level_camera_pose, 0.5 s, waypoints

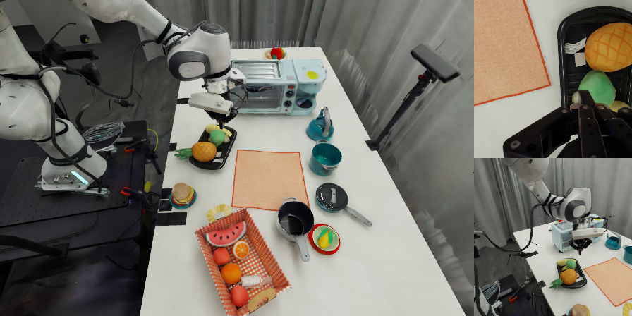R -62 613 634, 1 100 -2, -94 1 35, 0. Camera 793, -1 79 62, 100 1 0
R484653408501600498406501535000

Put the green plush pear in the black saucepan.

R481659415500600499405500531054
